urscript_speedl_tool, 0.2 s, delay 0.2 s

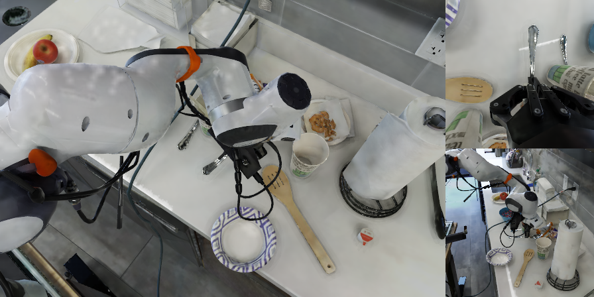R 40 814 433, -24 95 19, -63 -30 71, 9. Camera 862, 0 89 46, 100 0 0

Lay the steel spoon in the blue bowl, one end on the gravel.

speedl(in_tool([0.084, 0.163, -0.153, 0.00, 0.18, -0.05]), a=5)
rq_move(255)
